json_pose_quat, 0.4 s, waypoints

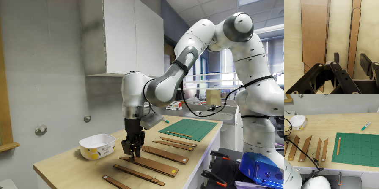R 411 380 65, 0 0 -100, -11 99 0, 39. Camera 49 797 362, 60 -80 -7, -80 -60 -4
{"arm": {"position": [0.411, 0.380, 0.065], "rotation": [0.000, -0.056, 0.998, 0.002], "gripper": 0.039}}

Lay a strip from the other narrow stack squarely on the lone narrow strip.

{"arm": {"position": [0.420, 0.393, 0.033], "rotation": [0.000, -0.051, 0.999, 0.002]}}
